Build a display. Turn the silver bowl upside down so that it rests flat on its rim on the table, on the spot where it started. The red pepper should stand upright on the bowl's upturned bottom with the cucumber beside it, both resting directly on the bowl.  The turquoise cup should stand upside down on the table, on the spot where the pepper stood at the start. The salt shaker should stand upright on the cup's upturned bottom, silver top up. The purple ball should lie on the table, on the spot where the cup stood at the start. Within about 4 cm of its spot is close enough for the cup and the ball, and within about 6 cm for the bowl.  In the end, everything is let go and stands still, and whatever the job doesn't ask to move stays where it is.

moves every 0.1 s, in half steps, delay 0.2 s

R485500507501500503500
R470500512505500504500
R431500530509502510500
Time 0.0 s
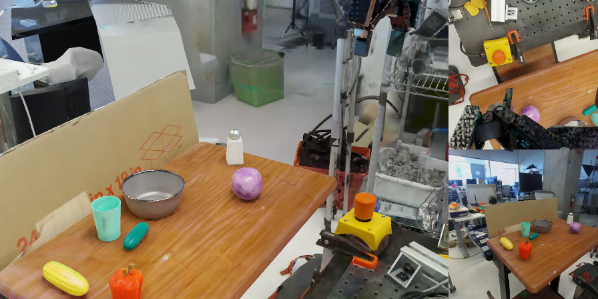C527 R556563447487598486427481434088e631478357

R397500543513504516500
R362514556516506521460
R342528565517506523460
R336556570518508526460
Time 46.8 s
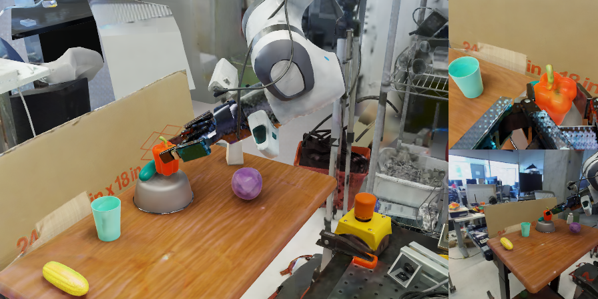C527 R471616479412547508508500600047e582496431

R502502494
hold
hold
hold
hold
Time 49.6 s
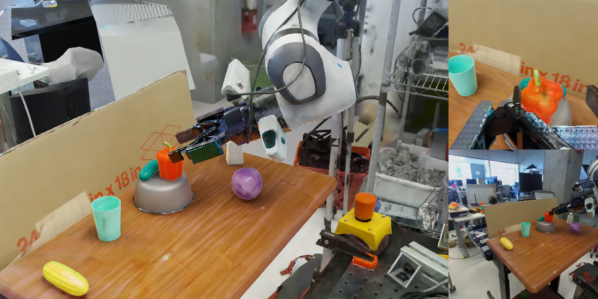C527 R474614481410541510509495600073e584494430

R496452430528474442500
R480468427532472437500
R472482430533472440500
R470488442531476443500
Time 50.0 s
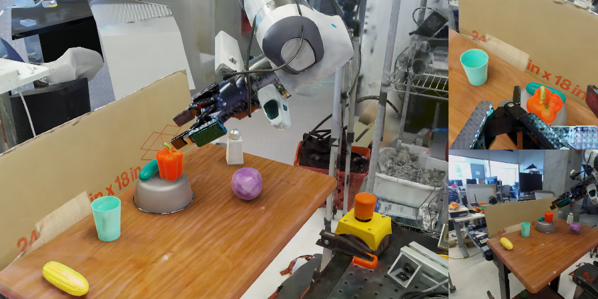C527 R475605476418557505495483598073e583487420

R475490457529480451500
R480494467527484457500
R489494472527488461500
R493492474526490465500
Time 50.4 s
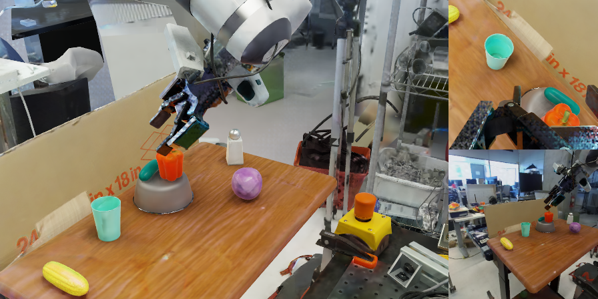C527 R468605467435576504473473592073e576484412

R491486471525490467500
R490482471525490467500
R487478465525488467500
R484478462523486466500
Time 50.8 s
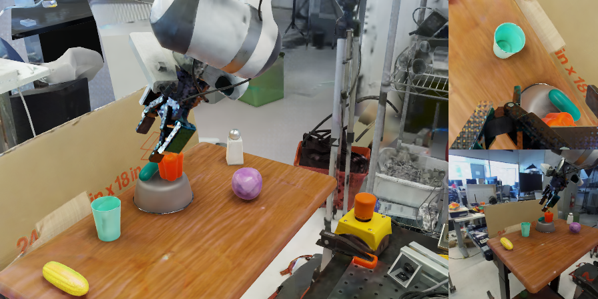C527 R464607464450586508459468586073e570484406

R477480459525484462500
R470482461528482459500
R463492463532478452500
R458504463538476448500
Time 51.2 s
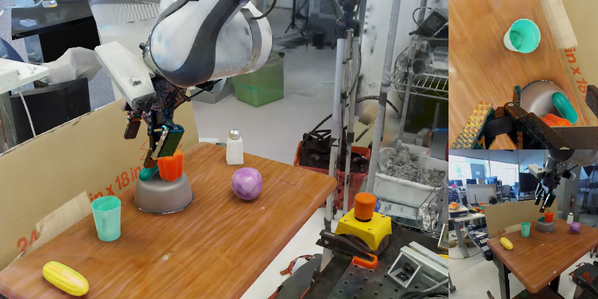C527 R462607458466593515445467576073e564484398

R452526469542472443500
R448542474546470440500
R444552479549468437500
R440556482551466436500
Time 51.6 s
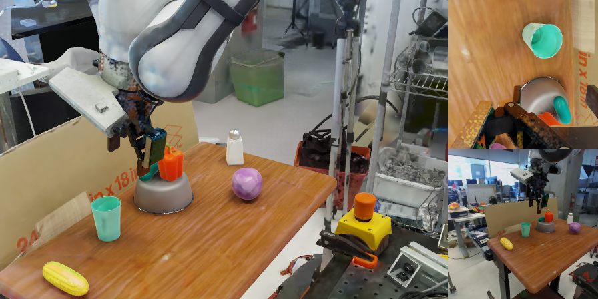C527 R459609451490596527425474561073e557487390

R441550487549468441500
R441544491546472449500
R447530500537478463500
R455516507529482472500
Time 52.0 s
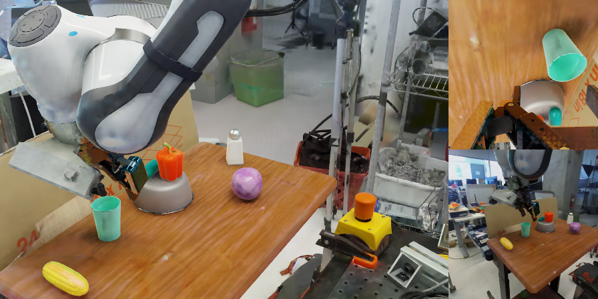C527 R455618445514587546410492542073e543498384

R464498512521488484500
R473486516514490492500
R477478515510494497500
R483476511509494499500
